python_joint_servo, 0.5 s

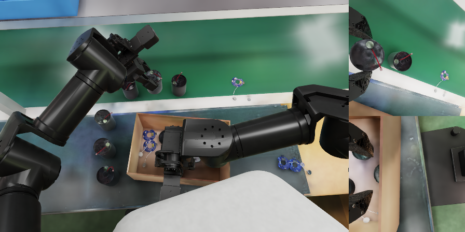R joints -76 -24 104 -118 23 17 80, 281 17 94, 0 -1 -100, 16 99 -1, 65. L joints -60 23 -54 -75 5 58 -58, 592 74 135, 18 -45 -88, -92 -38 0, 58. Camera 148 28 861, 38 -2 -93, -7 -100 0
right.servo_j([-1.319, -0.412, 1.812, -2.052, 0.394, 0.299, 1.399])
right.gripper.move(0.065)
left.servo_j([-1.046, 0.409, -0.950, -1.313, 0.085, 1.018, -1.015])
left.gripper.move(0.058)

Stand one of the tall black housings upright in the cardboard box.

right.servo_j([-1.358, -0.427, 1.765, -2.115, 0.355, 0.325, 1.454])
right.gripper.move(0.064)
left.servo_j([-1.075, 0.464, -0.972, -1.429, 0.092, 1.046, -1.080])
left.gripper.move(0.051)
